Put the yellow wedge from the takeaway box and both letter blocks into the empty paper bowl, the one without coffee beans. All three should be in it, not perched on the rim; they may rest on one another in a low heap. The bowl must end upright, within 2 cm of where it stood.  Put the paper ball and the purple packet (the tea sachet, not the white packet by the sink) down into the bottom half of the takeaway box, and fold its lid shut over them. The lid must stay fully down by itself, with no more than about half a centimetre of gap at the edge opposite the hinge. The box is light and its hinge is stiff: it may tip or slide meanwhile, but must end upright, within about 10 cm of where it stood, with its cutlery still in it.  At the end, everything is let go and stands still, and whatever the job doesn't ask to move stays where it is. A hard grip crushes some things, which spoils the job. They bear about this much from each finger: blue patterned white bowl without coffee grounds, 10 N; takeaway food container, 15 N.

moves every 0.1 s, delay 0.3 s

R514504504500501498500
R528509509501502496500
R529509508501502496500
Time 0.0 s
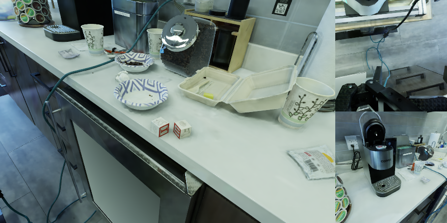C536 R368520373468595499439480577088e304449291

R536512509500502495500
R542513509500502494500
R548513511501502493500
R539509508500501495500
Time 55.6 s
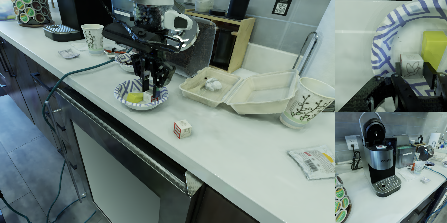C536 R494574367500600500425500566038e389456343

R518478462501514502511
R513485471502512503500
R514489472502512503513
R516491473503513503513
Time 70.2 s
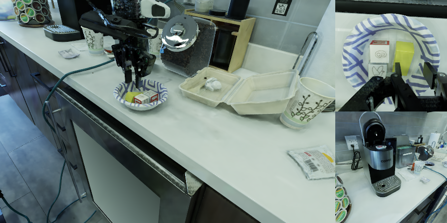C536 R480570373501600501423500564041e378448341

R461493521501504497508
R457493525502504497509
R453493529502504497509
R452493530502504496508
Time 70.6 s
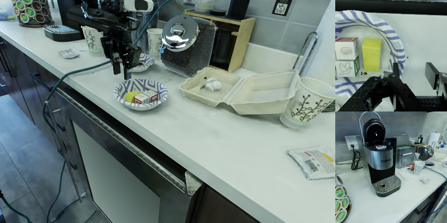C536 R471568382501600503424499565047e372445342

R452493530501504496508
R463493518501503497500
R464494517500502497508
R464494517500503496508
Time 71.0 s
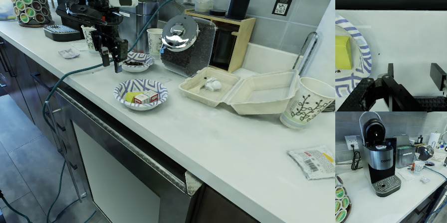C536 R461568392503600505426499567059e367443342

R460494522501503496507
R456494526501503496508
R454494527501503496508
R455494526500503495508
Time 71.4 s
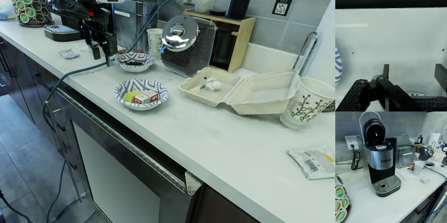C536 R453567401504600507428498569069e363441343

R456494525500503495510
R456495524500503495508
R457495524501503495507
R458495524501503495500
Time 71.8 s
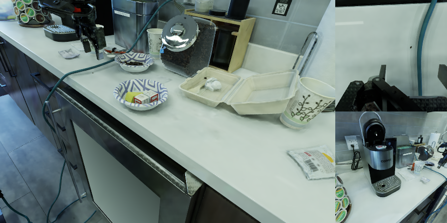C536 R442566412506599509429498571077e359440343

R458495524501503496500
R458495524501503496500
R470496514500502496500
R470496514501502496500
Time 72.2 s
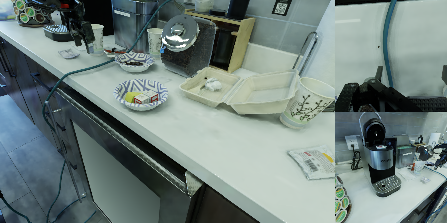C536 R431566423508599510431498572085e356439344

R469496515501502495500
R467497518501502495500
R470497514501502496500
R473497512501502496500
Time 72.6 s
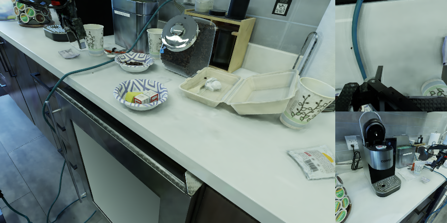C536 R422565432510599512432498574085e354439346

R478498508500502496500
R480498507500502496500
R482499506500501497500
R484499505500501497500
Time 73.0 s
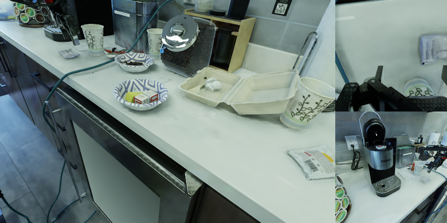C536 R415565439511599513434498575085e352439347

R487499504500501497500
R489499503500501497500
R489499504
R489499504
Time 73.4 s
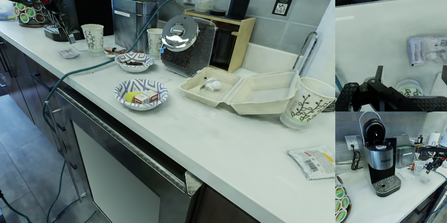C536 R411564442512598513434499575085e352439347

R490499504501500497500
R492499503
R495499501
R496500499
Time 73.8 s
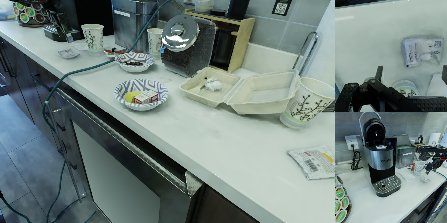C536 R408564444513598513435499576085e351439348

R496500498
R496500498
R496500498
R496501498
R496501497
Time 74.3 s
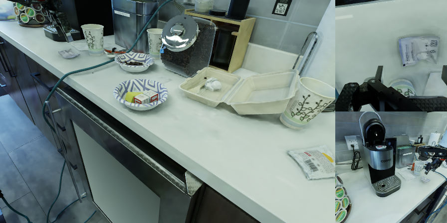C536 R408564445513598514435498576085e351439348

R497501496
R498500496
R499498497
R500497498
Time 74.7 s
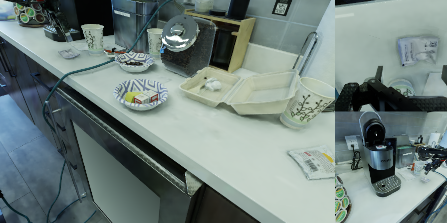C536 R407564445515598513435500576085e351439348

R500497498
R500498499
hold
hold
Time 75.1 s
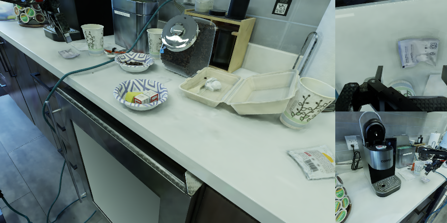C536 R407564444515598513435500576085e351439348

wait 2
R498514506499495500500
R495525511499491500500
R494533515499489500500
R494537517499488501500
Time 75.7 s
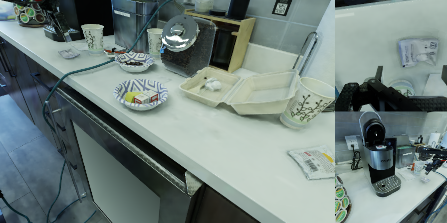C536 R407564444515598514435500576085e350439347

R496535517500489501500
R499530516500490501500
R502521515500493501500
R504517514500495501500
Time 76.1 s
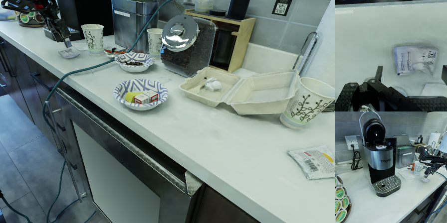C536 R404571446515598514429501570085e353440351

R505514514500496500500
R506514513500497500500
R506513512
R507513512
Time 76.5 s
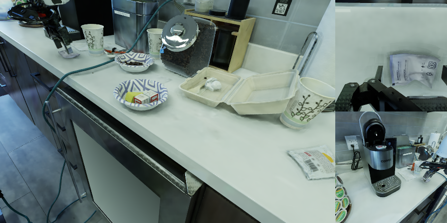C536 R403577447513598514425501567085e356442354

R507514512
R508513511
R508513511
R507510510
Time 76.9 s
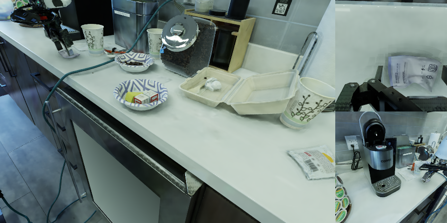C536 R403579448513598514424501565085e357443356

R506508510
R506507510501499500460
R506506510501499500460
R506506509500499500460
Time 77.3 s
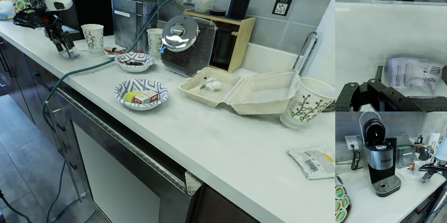C536 R403581448513598514424501565085e358444357

R505506508500499500460
R504505506500499500460
R502505503499499500460
R500505500499500500460
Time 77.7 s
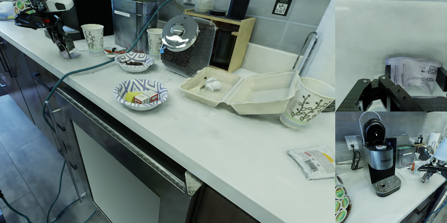C536 R404581449513598515424500565064e359445358

R499505498
R499505497
R498505496
R498505496
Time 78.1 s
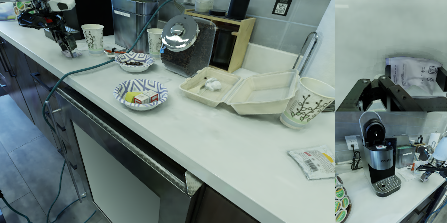C536 R405581451514598516424501565064e360445359

R498505496
R498505496
R498505496
R498505496
R498505496
R498505496
R498505496
R498505496
R507490492
R515475488499502501490
R528471481499503501490
R536467476499504501490
R539467473500504501490
R528472477500503501490
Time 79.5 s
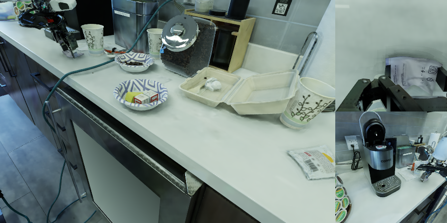C536 R408580451514598515424501565064e360445358

R526475476500503501490
R527477476499503502490
R531478474499504502490
R526479478500503502490
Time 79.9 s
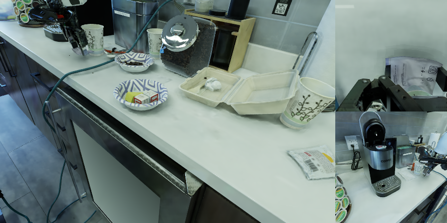C536 R420575445515598515426501568064e361444355

R527479478500503501490
R528480477500503502490
R532480476500504502490
R525481480501503502490
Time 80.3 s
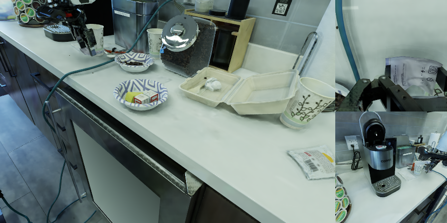C536 R430573439515598513429501570064e362444353

R527482480501503502490
R528484480501503502490
R533485479500503502490
R527487483500502502490
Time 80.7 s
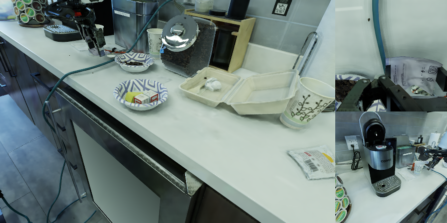C536 R441571432516598513431502573064e364444351

R528488484501503502490
R530489484501503503490
R534489482501503503490
R528489486501503503490
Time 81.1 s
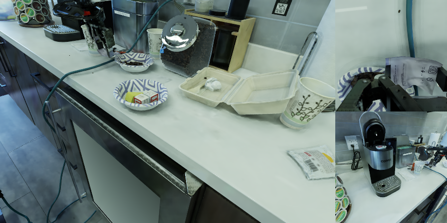C536 R451569426517598512433503575064e366444350

R530489485502503503490
R531489485502503503490
R536489483502503502490
R529489487502502502490
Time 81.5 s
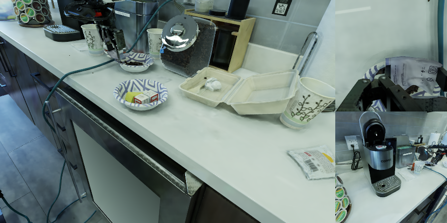C536 R461568420517598511436503577064e370446350

R530490487502503502490
R531490487502503503490
R535489484502503503490
R529489488502502503490
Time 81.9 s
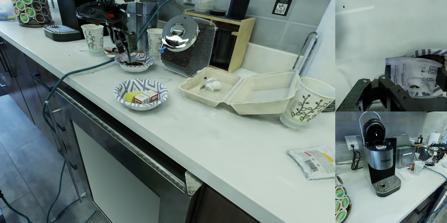C536 R472568414518598510438503579064e374448349

R531490487502503503490
R533490487502503503490
R537490486503503502490
R530490489503502502490
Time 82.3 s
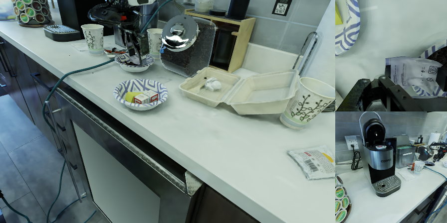C536 R482568408518598509441503581064e379451349

R532491488503502502490
R533491488503503503490
R538490486503503503490
R531490490503503503490
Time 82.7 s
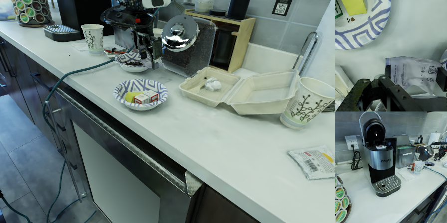C536 R493568402519598508443504582064e384454349

R533491490503503502490
R535492490504503502490
R539492488504503502490
R532491490504502502490
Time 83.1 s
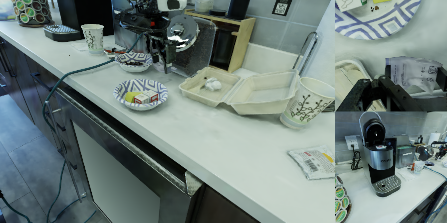C536 R503568396518598507446504584064e389459349

R535492489504502502490
R537493489504502502490
R541493488504503502490
R534492491504503502490
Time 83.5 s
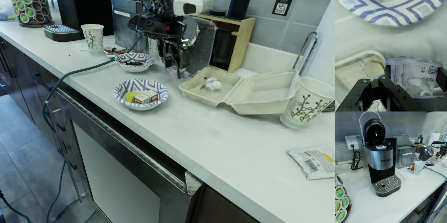C536 R513570390519598507449504586064e395465348

R536495491504503502490
R535496493504502502490
R534497493505502501490
R529496495505502501490
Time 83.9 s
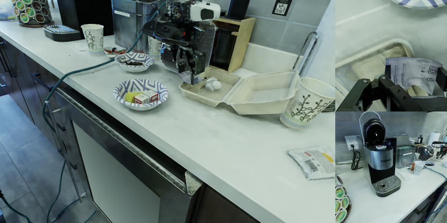C536 R523571385518598505452504587064e401473348

R524499497505502501490
R519501499505501501490
R515499501505501501490
R512496502505501501490
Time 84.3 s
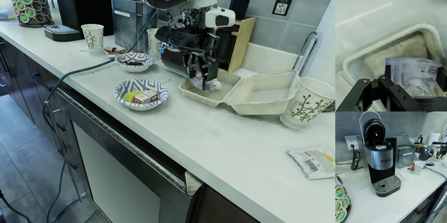C536 R531574381518598505454504589064e406481347

R508493503504500502490
R506492503504500502490
R504492504505500501490
R503494503505500501490
